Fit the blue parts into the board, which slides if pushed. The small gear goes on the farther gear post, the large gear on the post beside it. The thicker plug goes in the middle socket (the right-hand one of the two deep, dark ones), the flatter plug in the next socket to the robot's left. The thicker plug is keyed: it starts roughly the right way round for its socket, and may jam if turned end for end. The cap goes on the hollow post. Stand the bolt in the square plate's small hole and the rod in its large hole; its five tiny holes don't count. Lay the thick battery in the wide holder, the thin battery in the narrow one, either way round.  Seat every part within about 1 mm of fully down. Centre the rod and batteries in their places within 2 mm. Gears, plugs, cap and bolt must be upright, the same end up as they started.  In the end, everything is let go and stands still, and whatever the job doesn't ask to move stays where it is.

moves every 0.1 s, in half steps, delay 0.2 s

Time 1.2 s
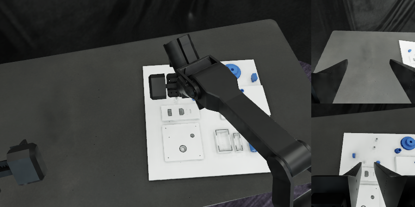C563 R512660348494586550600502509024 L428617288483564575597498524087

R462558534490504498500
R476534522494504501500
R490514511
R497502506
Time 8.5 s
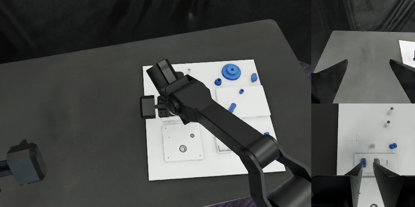C563 R515674335497592538600500507027 L428617288483564575597498524087

R626498452476500498517
R628498452476500496508
R626498450476498496505
R628500450476500498500
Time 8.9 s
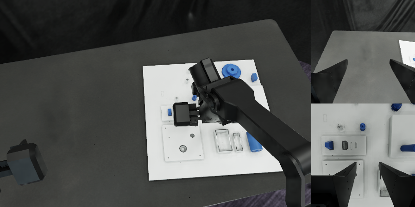C563 R539674325498598522600500507051 L428617288483564575597498524087

R619498453476500498500
R613498456478500498500
R580504469486498498500
R552510480492500499500
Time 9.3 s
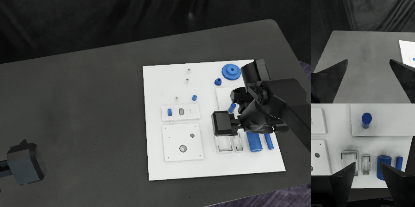C563 R563674315500600505600500508048 L428617288483564575597498524087

R519506493
R506500499
hold
hold
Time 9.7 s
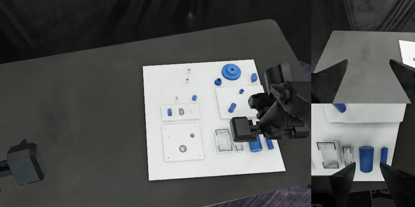C563 R569676312500600501600500507048 L428617288483564575597498524087

R500496502
R500496502
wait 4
R502510500
R500520498498498500500
R500528500
R500532500
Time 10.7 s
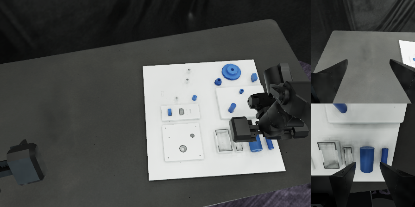C563 R569677313500600501600500508048 L428617288483564575597498524087

R500526502
R498520500
R500512500
R500506498
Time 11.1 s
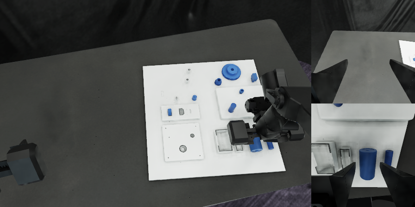C563 R569682313500600501600500508048 L428617288483564575597498524087

R500502498500500500477
R498502500500500500477
R498502500500500500489
hold
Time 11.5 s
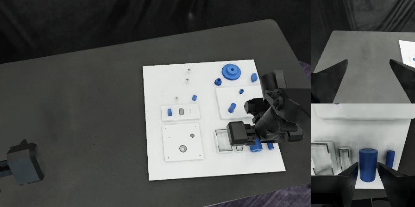C563 R569683312500600501600500508030 L428617288483564575597498524087

hold
hold
R500500500500500500506
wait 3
R498484500
R494466499
R465456504
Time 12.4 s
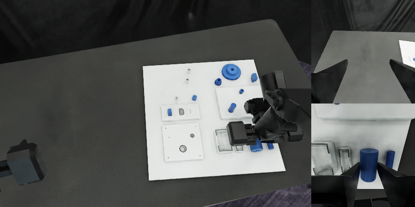C563 R569682313500600501600500509030 L428617288483564575597498524087

R439458502
R413474502500502502500
R398488501
R421504501
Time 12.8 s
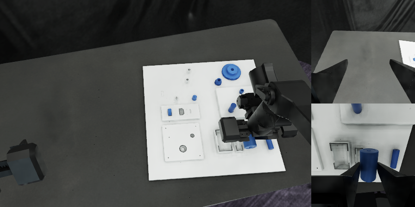C563 R559675313500600500600500508030 L428617288483564575597498524087

R447510501
R480508501
R493500503
R500498502
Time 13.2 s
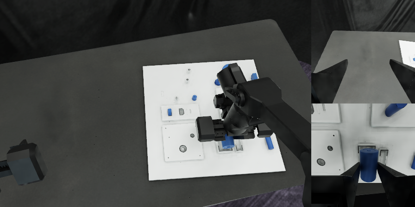C563 R546676313500600500600500508030 L428617288483564575597498524087

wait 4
R502502498
R504502501
R502506498
R502506500
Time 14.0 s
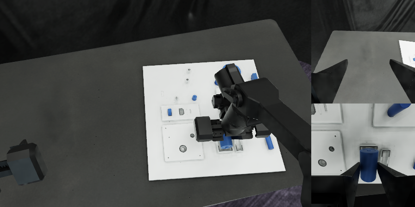C563 R547677313500600500600500508030 L428617288483564575597498524087

R498510500
R498510500
R500510502
R499510504
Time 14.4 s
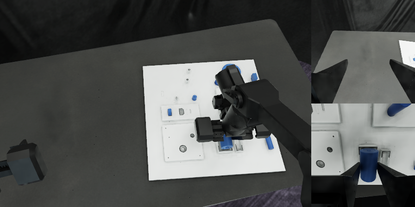C563 R547678313499600500600500507030 L428617288483564575597498524087

R500512502
R502512500
R500512500
R500512500
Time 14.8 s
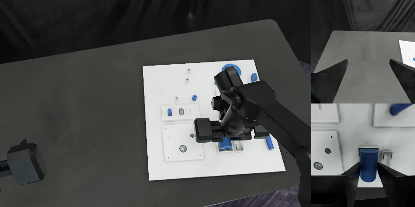C563 R547680313500600500600500508030 L428617288483564575597498524087

R500506500
hold
hold
hold
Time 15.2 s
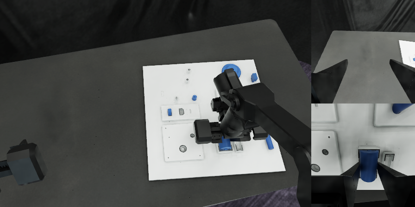C563 R547682313500600500600500508030 L428617288483564575597498524087

R500500500502502500514
R500500500502502500511
R498502500500500500505
R500500498
hold
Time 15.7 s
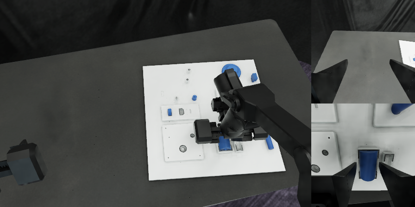C563 R547682313500600501600500507036 L428617288483564575597498524087

hold
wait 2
R500484500
R500466500
R500462502
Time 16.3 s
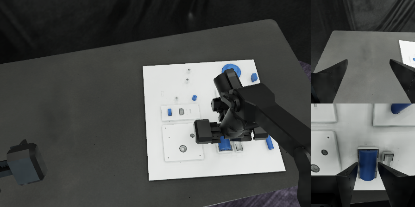C563 R547681314500600501600500507039 L428617288483564575597498524087

R502470500
R524486502
R546494502
R585500500500496500492
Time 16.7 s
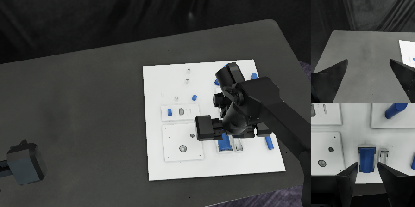C563 R548675314500600501600500507039 L428617288483564575597498524087

R611500500500494500492
R622510500
R617518501500496498500
R583526502
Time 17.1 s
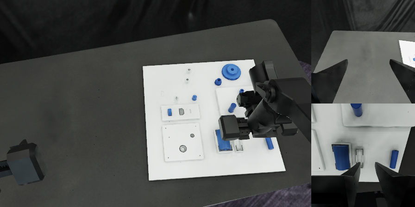C563 R568675313499600501600501510033 L428617288483564575597498524087

R555528501
R520520499
R506508499
hold
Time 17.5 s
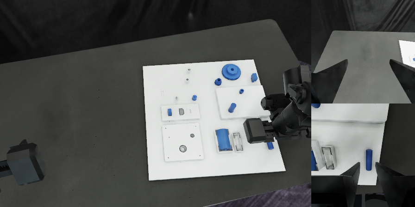C563 R581680313500600501599500510030 L428617288483564575597498524087

hold
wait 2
R502508502
R502520502500498500500
R500524502
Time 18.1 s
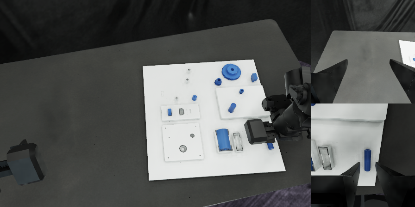C563 R581681314500600500599500511030 L428617288483564575597498524087

R500522500
R500512500
R500506500
R500502500500500500478
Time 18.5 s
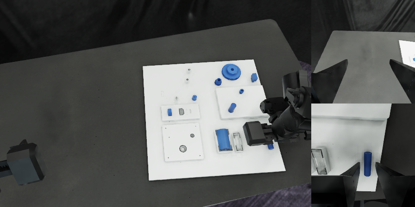C563 R581685314500600501599500511030 L428617288483564575597498524087

R500502500500500500478
R500500500500500500490
hold
hold
